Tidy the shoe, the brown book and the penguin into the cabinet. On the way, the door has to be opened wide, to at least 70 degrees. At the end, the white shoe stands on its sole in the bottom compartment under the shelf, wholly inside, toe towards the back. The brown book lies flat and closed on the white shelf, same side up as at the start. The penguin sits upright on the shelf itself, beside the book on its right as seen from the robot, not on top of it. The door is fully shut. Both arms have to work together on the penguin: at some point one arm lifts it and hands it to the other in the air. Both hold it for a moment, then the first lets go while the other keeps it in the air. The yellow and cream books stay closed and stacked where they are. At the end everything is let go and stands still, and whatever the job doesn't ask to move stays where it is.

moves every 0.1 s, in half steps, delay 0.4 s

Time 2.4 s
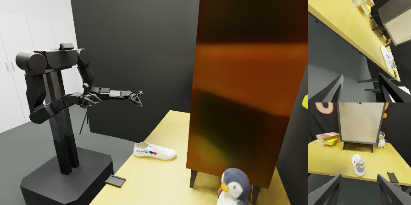C520 R416588493594511468469495405060e302620509 L472636609569534436482422440059e361614640

R482446539499498485500e508500504 L511488534473498508500
R483456534502498489500e508500493 L513488534481496505500
R485450535500496487500 L513488536479496506500
R485442533497498486500 L509486535470498507500
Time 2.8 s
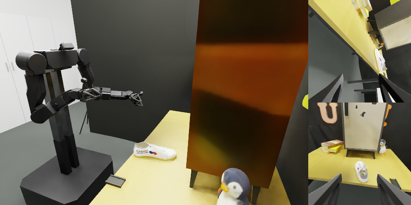C520 R414579500595503469470495405060e304620510 L472635615568526432486413453059e362613641

R487448528500498487500 L513490534481496505500
R488446530503498486500e526500497 L513490534481496505500
R487446528500500487500e531500486 L509488531476498505500
R491442533496496484500 L513490534481496505500
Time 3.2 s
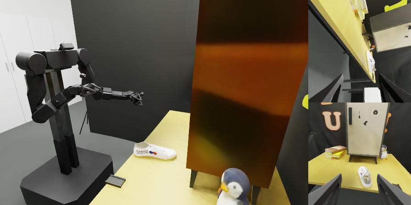C520 R412573506595496470470497405060e305621511 L472634619567518428490406467059e363613642

R492464514498498490500 L511490524488496502500
R493472509500500494500 L511488517489498500500
R492466512499500492500e527498480 L510486515487498500500
R492462514503500490500e533498475 L512488521488496502500
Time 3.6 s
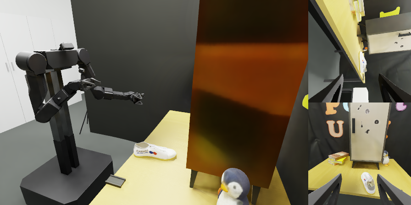C520 R410564513595490471471499404060e309621513 L472634624567511426496402482059e365612642

R494466513497498491500 L510486520489498500500
R491478505497498492500 L510486515491498499500
R492482503 L510486515491498499500
R492480503e520496473 L509486514491498499500
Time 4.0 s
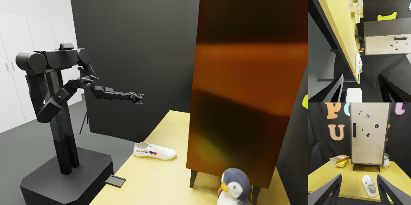C520 R409558516595485472471500404060e312621512 L472634627567506426499400491059e367612642

R493476505498500494500e526496471 L510488515494496500500
R494476507495498491500 L509486514493498498500e507490514
R493488498 L510484511e507490514
R494494496 L507496506
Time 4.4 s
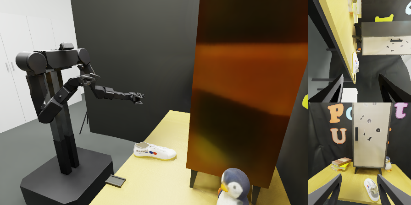C520 R409556518595482473473500404060e315621511 L472633629567503426501400496059e367611643

R496494495 L504496500
R495494493e505498485 L504498499
R495494493 L504496499
R497494497 L504496499
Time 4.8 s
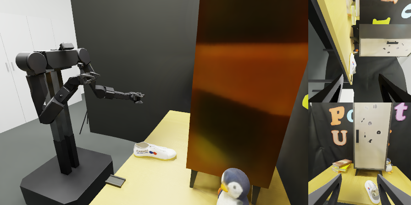C520 R408553520594480474473500404060e319620509 L473632631568500427501400501059e368611644

R497496499 L504494500
L504494500
L503494501
hold
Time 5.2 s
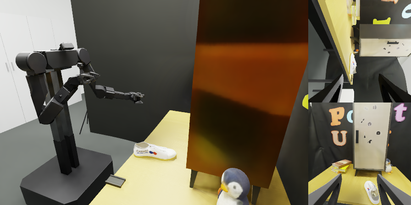C520 R408553520594479474473500404060e319620508 L473633631568501427501400500059e368610644

hold
hold
B505501500
B510502499
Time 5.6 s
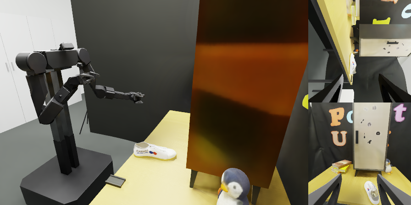C520 R408553520594479473473500404060e319620507 L473632631568500427501400501059e369610644

B515503498
B518504498
B520504498
B520504498
B520504498
B520504498
B520505498
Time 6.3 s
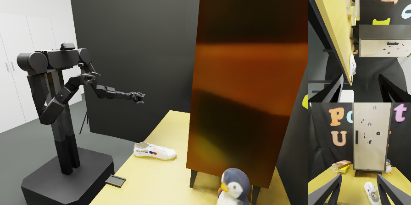C520 R410553519594479473473500404060e321620507 L476632631568500427501400501059e371610644

B520505498
B520505498
B520505498
B520504498
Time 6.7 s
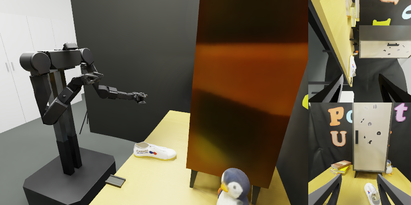C520 R415553518594479473473500404060e327620505 L481632629568500427501400501059e376610643

B520504498
B520504498
B520505498
B520505497
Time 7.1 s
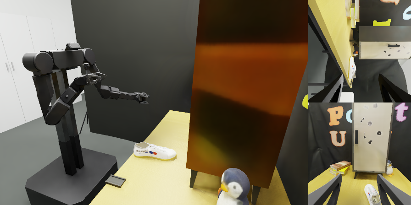C520 R420553517594479473472500404060e331620505 L486632628568500427501400501059e381610642

B520505497
B520505498
B520504498
B520504497
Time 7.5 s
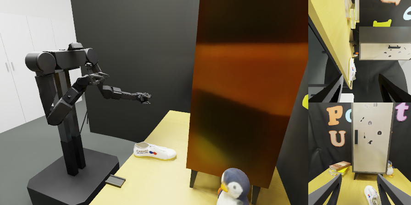C520 R425553515594479473472500404060e336620503 L491632626568500426501400501059e387610640

B520504497
B519504497
B519505498
B519505498
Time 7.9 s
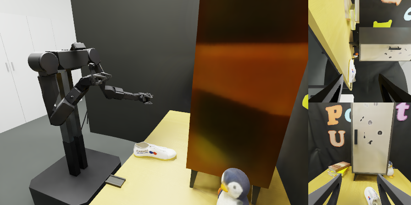C520 R430553514594479472472500404060e341620502 L496632624567500426501400501059e392610639

B520505498
B520505498
B520504498
B520504497
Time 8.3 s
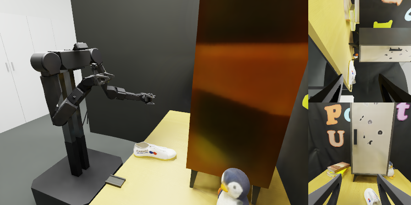C520 R434553512594479472471500404060e345620501 L502632622567500426501400501059e397610638

B520504497
B520504498
B520505498
B520505498
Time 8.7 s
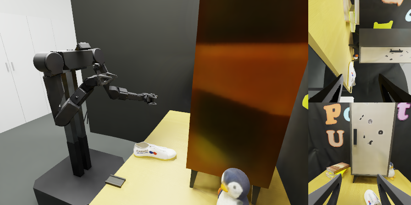C520 R438553511594479471471500404060e349620500 L506632621567500425501400501059e402610637

B520505497
B520505497
B520504498
B520504498
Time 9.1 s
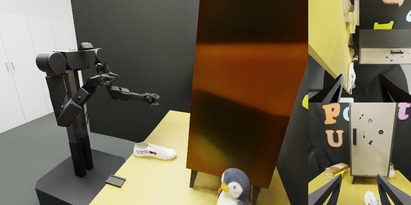C520 R443553509593479471470500405060e354620499 L512632619566500425501400501059e407610635

B520504498
B520505497
B520505497
B519505498
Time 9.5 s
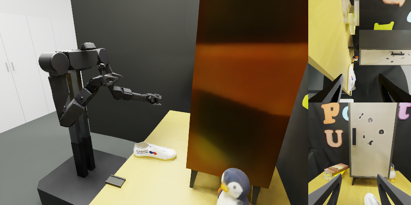C520 R448553508593479471470500405060e359620498 L517632617566500425501400501059e413610634

B519505498
B519504498
B520504498
B520504498
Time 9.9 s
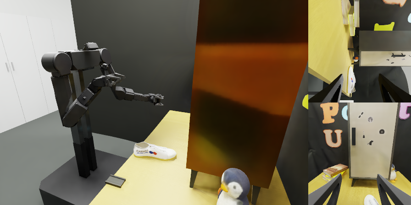C520 R453553506593479470469500405060e363620497 L522632615566500425501400501059e418610632

B520504497
B520505497
B520505497
B520505498
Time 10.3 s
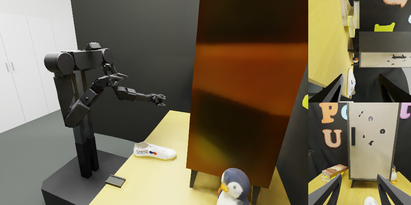C520 R457553505593479470469500405060e368620496 L527632614565500424501400501059e423610631

B520505498
B520504498
B520504497
B520504498
